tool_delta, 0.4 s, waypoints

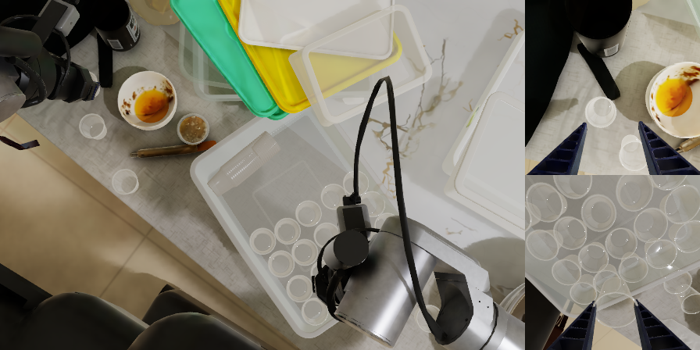R 134 845 -33, -1 100 0, 100 1 9, 41. L -301 866 306, 16 93 34, 91 -1 -41, 56. Camera 965, 0 99 16, 100 0 0

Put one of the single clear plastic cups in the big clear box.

R641414511500500455497 L496484522503504493499
